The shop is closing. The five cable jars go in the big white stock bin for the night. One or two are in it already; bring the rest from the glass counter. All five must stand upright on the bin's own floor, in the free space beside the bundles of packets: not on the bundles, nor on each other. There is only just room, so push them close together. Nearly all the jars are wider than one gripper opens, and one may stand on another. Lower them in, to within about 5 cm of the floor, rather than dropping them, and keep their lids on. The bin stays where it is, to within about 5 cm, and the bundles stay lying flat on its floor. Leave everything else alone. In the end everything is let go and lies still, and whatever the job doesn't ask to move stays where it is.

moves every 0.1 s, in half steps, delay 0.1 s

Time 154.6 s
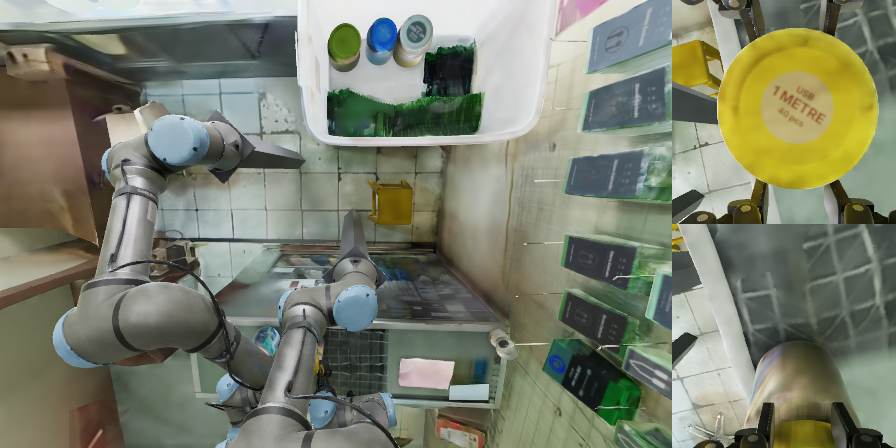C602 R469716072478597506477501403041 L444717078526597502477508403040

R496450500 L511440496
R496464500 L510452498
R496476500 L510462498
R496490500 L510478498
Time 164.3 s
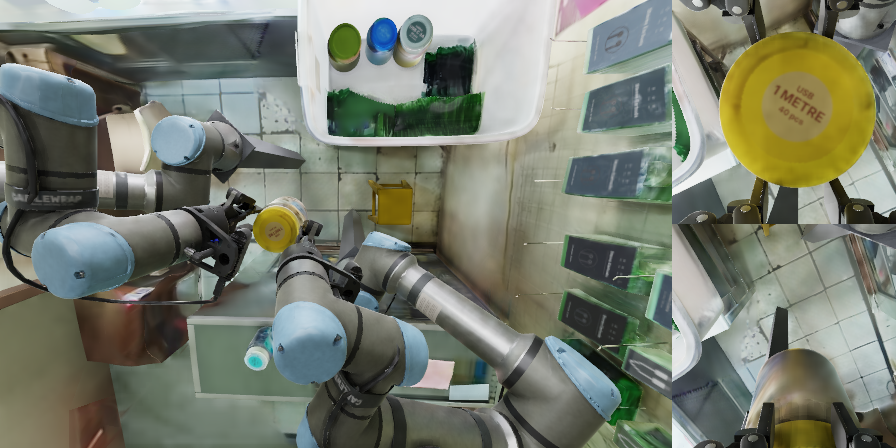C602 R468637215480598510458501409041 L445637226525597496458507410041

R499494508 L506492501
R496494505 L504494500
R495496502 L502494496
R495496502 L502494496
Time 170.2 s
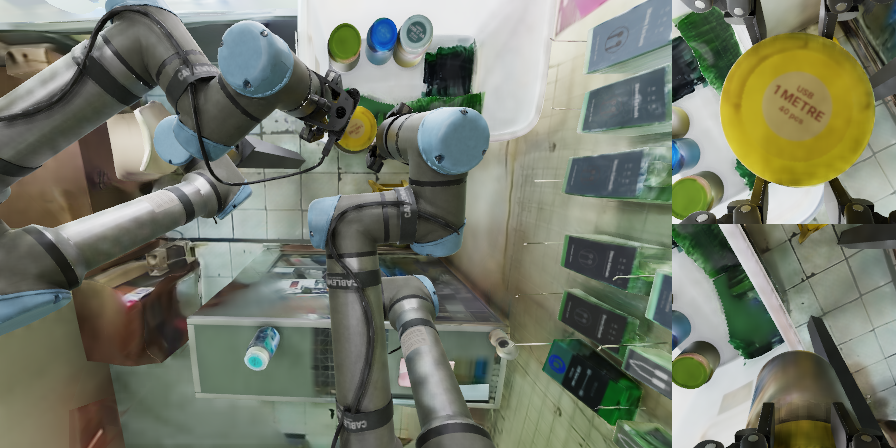C602 R509660268480598510455500411041 L486660280525597495456507411040

R516506529 L525504522
R516506529 L524504521
R515506531 L525504522
R514506528 L524506521
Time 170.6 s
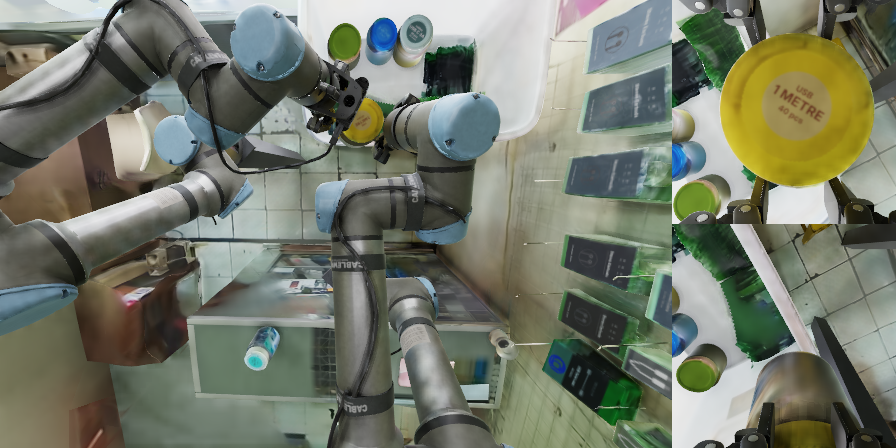C602 R513662272481598510454500411041 L489662285525597495455507411040

R513506530 L524506521
R513504530 L524504521
R513504530 L524504521
R514504528 L525504522
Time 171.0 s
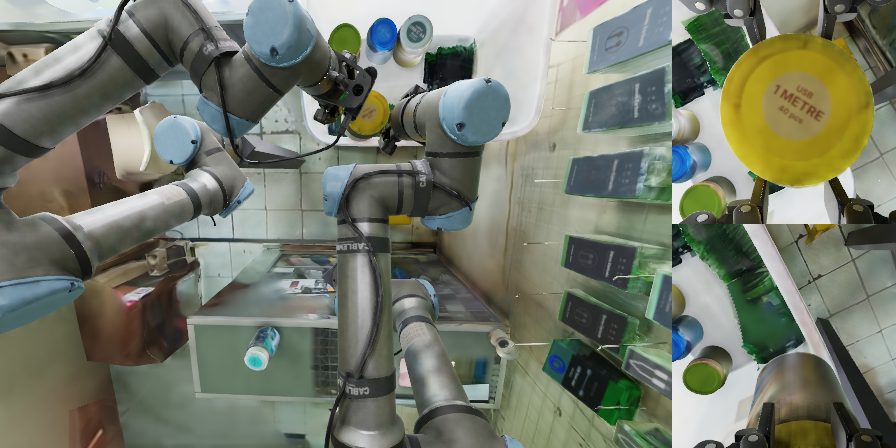C602 R516663277481598510454500411041 L493663289525597495455507411040

R514506528 L525506522
R513506530 L525506522
R513506530 L524506521501502498500
R513506530502502501500 L524504521
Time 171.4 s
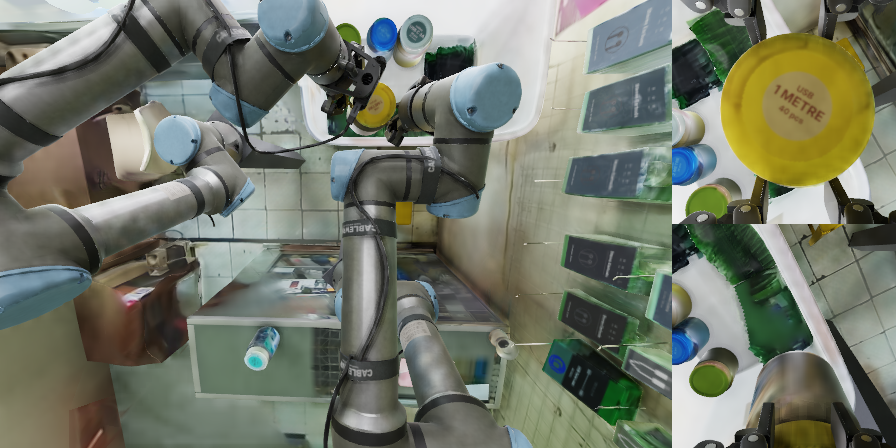C602 R519665281481598510454500411041 L496665294525597495455507411040

R513506530 L524504521
R513506530 L525504522
R515504531 L525504522
R513504530 L525506522498502499500
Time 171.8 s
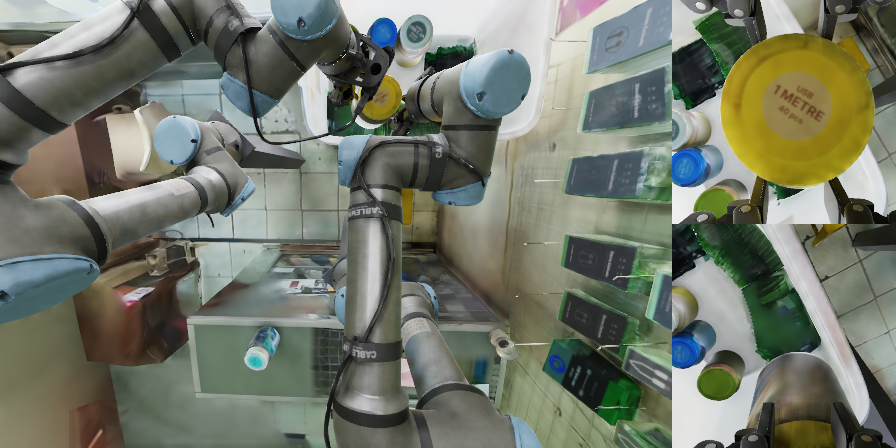C602 R523667286481598510453500412041 L500667298525597495454507411040

R513506530 L525506522
R513508530 L524506521
R513508530 L524506521
R513508530 L524506521
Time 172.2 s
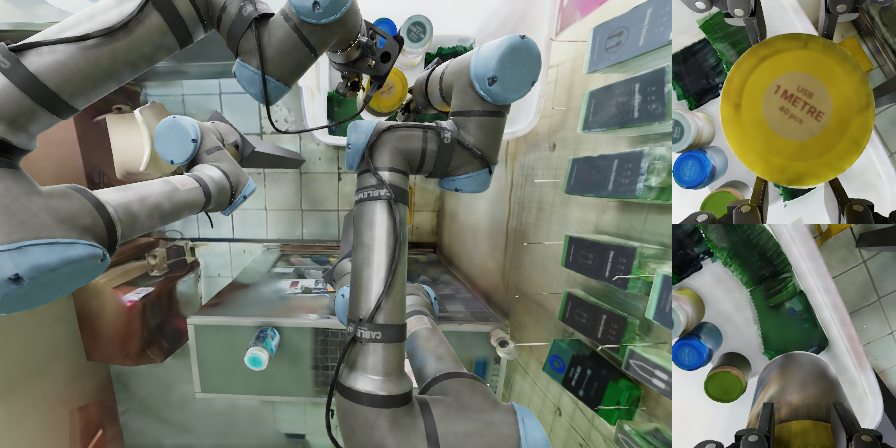C602 R526669290481598510453500412041 L503669303525597495454507412040

R514508528 L526508520499504497500
R514508528 L524508519
R512510527 L524510519
R512512527 L523512518
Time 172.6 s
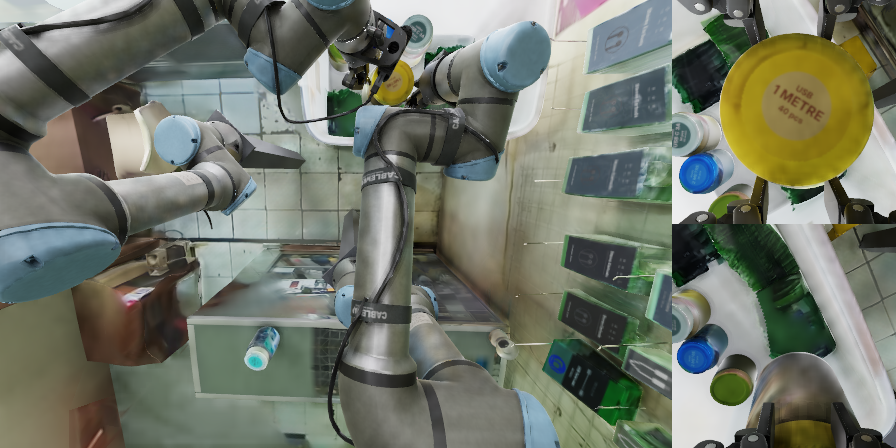C602 R530671294481598510453500412041 L507671307525597494453507412040

R512516527501502503500 L523514518
R510516526 L523514517
R510516526 L523514518
R510514526 L523514517
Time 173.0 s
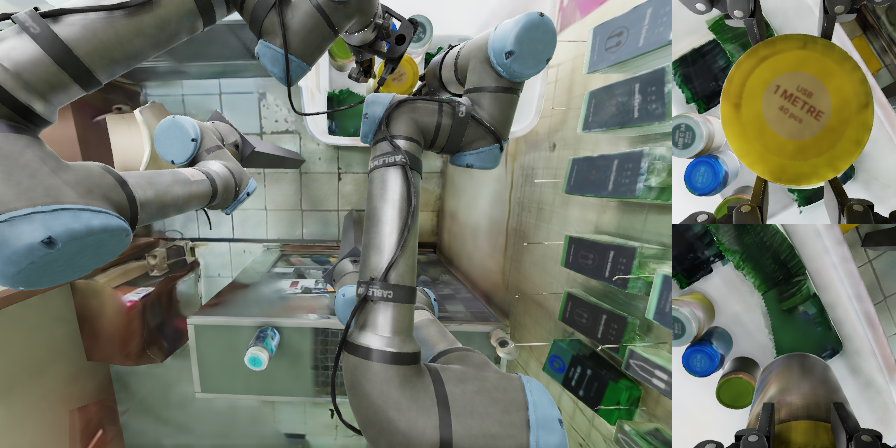C602 R533674298481598510452500412041 L510674311525597494453507412040

R510516526 L521516516
R509520524 L520520513
R508522523 L520522513
R508522523 L520522513
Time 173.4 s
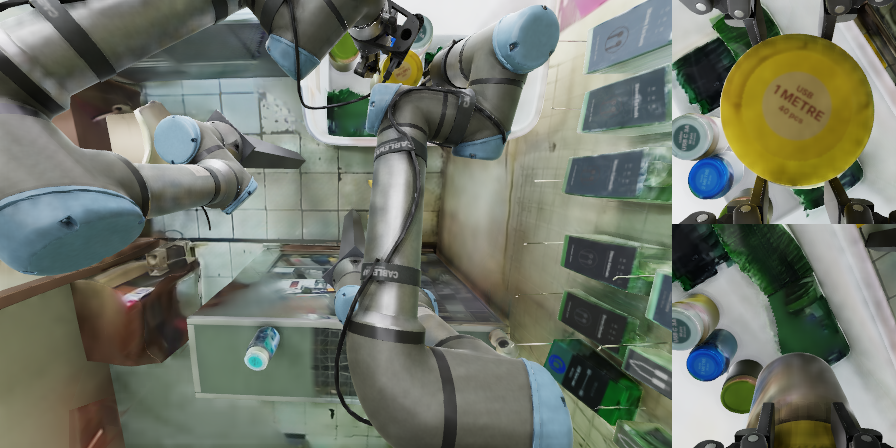C602 R536678302481598510452500412041 L513678314525597494453507412040

R508520523 L520520513
R508520523 L520520513
R508520523 L520520513
R508522523 L520520513
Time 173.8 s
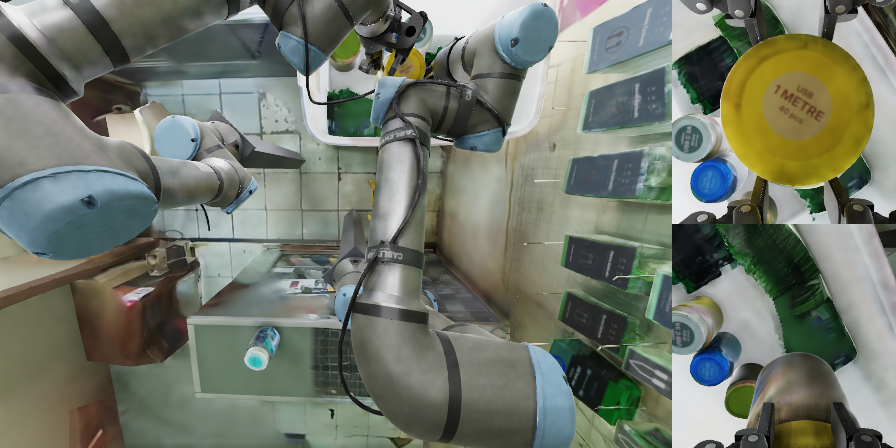C602 R538682305481598510452500412041 L515682317525597494453507412040

R508522523 L519520511
R508522523 L519520511
R508522523 L521522511
R508520523 L520522513
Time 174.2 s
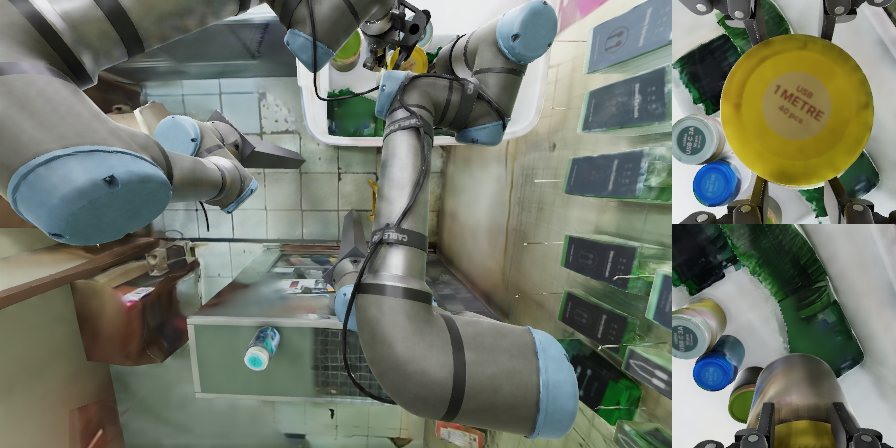C602 R541687308481598510452500412041 L518687320525597494453507412040

R508520523 L520522513
R508520523 L519520512
R508522523 L521520511
R508522521 L519522511
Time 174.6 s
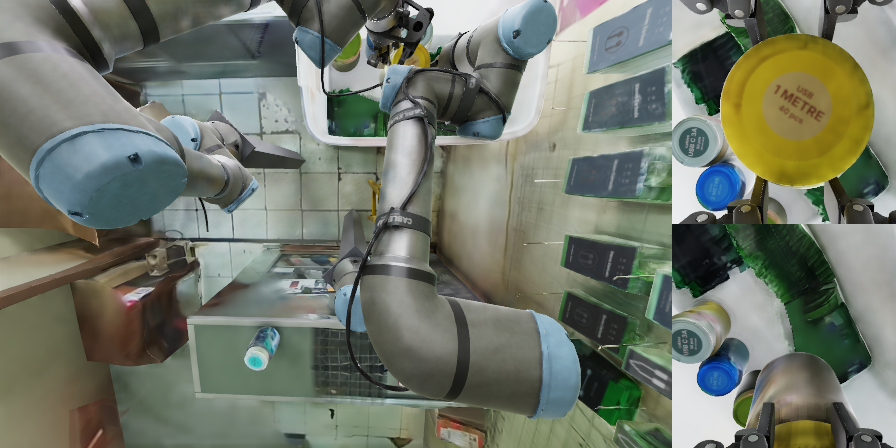C602 R543691311481598510452500412041 L520691323525597494453507412040

R508522523 L521522511
R508522523 L520522513
R508522523 L520520513
R508522523 L519520511
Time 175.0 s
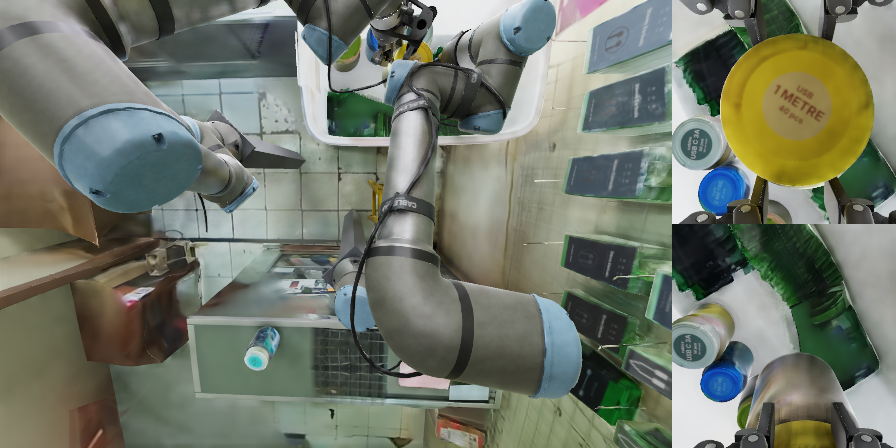C602 R546696314481598510452500412041 L523696326525597494453507412040

R508522523 L519522511
R508522523 L521522511
R508522523 L520522513
R508522523 L520522513
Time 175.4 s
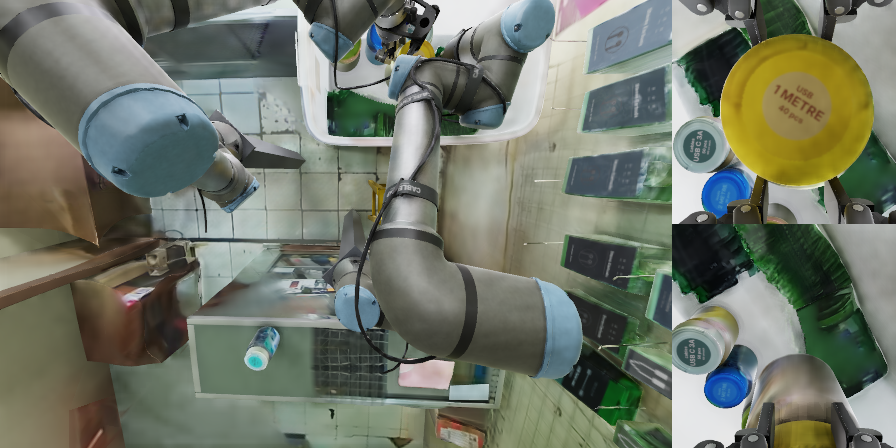C602 R548700317481598510452500412041 L525700329525597494453507412040

R506522522 L520522513
R506522522 L519522511
R506520522 L519520511
R508522523 L521520511
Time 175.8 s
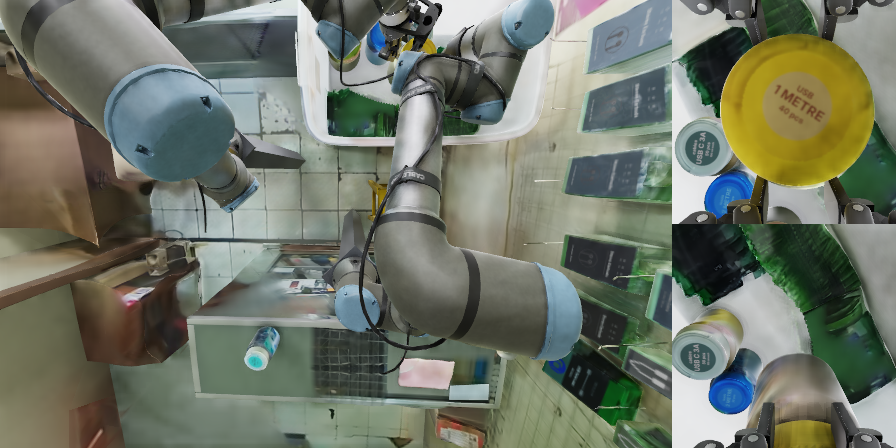C602 R551705320481598510452500412041 L528705332525597494453507412040

R508522523 L521522511
R508522523 L520522513
R506522522 L520522513
R508522523 L521522511
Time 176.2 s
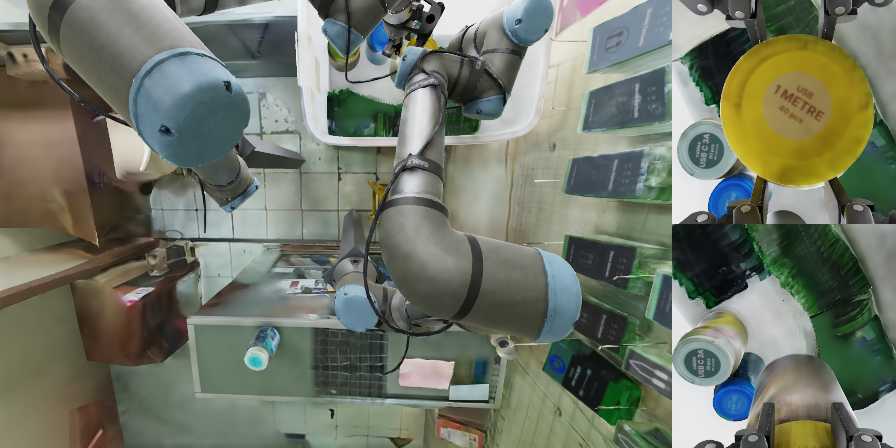C602 R553709323481598510452500412041 L530709335525597494453507412040

R506522522 L521522511
R508522523 L521522511
R505522524 L520522513
R507522525 L521522511
